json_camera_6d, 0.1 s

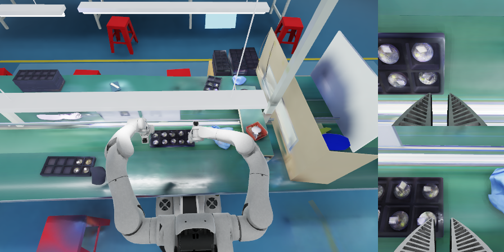R 42 87 1497, -3 14 99, 100 -3 3, 23. L -293 47 1519, -3 14 99, -100 2 -3, 24. Camera 1385, 2 -57 -82
{"right": {"position": [0.042, 0.087, 1.497], "rotation": [-0.030, -0.990, 0.135, 0.999, -0.026, 0.033], "gripper": 0.023}, "left": {"position": [-0.293, 0.047, 1.519], "rotation": [0.020, 0.990, -0.139, -0.999, 0.016, -0.028], "gripper": 0.024}}

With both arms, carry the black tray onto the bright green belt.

{"right": {"position": [0.041, 0.077, 1.486], "rotation": [-0.021, -0.992, 0.125, 0.999, -0.017, 0.036], "gripper": 0.024}, "left": {"position": [-0.295, 0.039, 1.507], "rotation": [0.028, 0.991, -0.129, -0.999, 0.025, -0.030], "gripper": 0.024}}
